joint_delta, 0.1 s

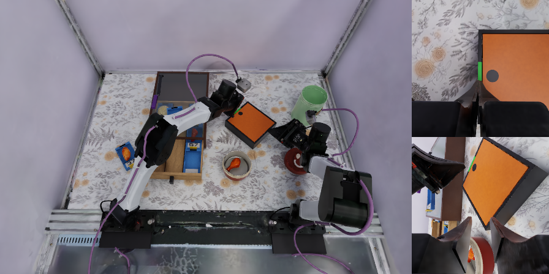R joints -12 78 23 28 -38 40, 332 -246 117, 81 47 -35, 3 -62 -78, 28. L joints -41 135 107 -10 3 2, 470 -105 84, 57 -55 -61, -70 -71 -1, 0. Camera -174 -3 966, 49 3 -87, 1 -100 -2

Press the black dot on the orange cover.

R500500500500500500499 L493500504508525507500
